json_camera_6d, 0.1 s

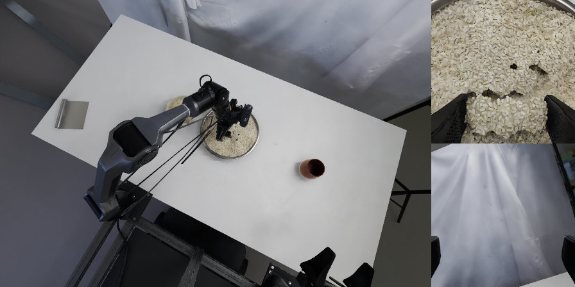R 276 250 415, 45 -88 -12, 88 42 22, 100. L 61 -57 763, 29 40 87, -36 89 -28, 58. Camera 786, 0 -26 -96
{"right": {"position": [0.276, 0.250, 0.415], "rotation": [0.142, 0.209, -0.967, 0.881, 0.419, 0.220], "gripper": 0.100}, "left": {"position": [0.061, -0.057, 0.763], "rotation": [0.888, 0.228, -0.401, -0.357, 0.890, -0.285], "gripper": 0.058}}

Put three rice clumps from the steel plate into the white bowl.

{"right": {"position": [0.276, 0.250, 0.415], "rotation": [0.142, 0.209, -0.967, 0.881, 0.419, 0.220], "gripper": 0.100}, "left": {"position": [0.064, -0.064, 0.749], "rotation": [0.881, 0.213, -0.422, -0.347, 0.898, -0.270], "gripper": 0.054}}
